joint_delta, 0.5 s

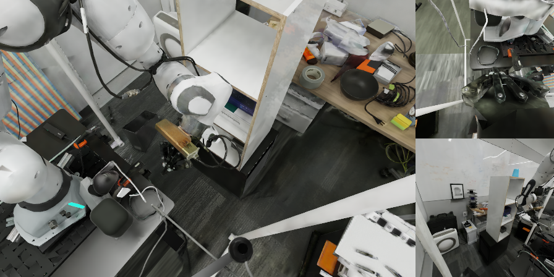R joints 8 28 -31 -132 -3 110 -23, 255 -184 74, -76 4 -65, 3 100 3, 1. Camera 131 -477 877, 34 30 -89, 65 -76 0

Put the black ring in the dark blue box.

R516501481500482516500499
